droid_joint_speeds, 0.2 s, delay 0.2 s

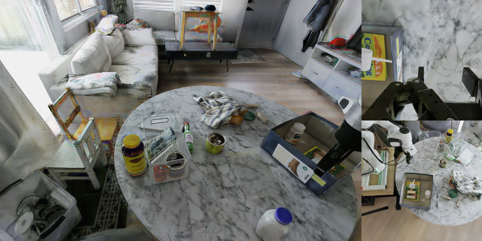R joints 1 -31 -13 -164 -10 135 4, 336 -66 187, 1 -2 -100, 13 99 -2, 56. Camera 369 472 601, 59 -50 -63, -62 -78 5

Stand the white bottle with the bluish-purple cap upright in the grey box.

[0.22, 0.03, 0.22, 0.01, 0.18, 0.00, 0.28, 0.36]
